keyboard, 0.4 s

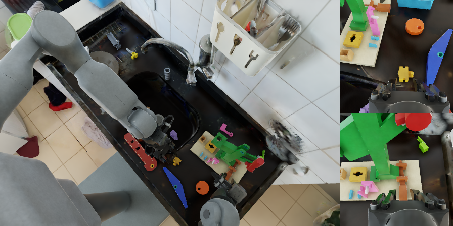R 237 857 38, 34 86 39, 75 1 -66, 33. L 14 895 115, 41 87 -29, -56 -2 -83, 39. Camera 1080, 0 94 34, 100 0 0

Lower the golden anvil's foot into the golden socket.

L> d1 f5 s1
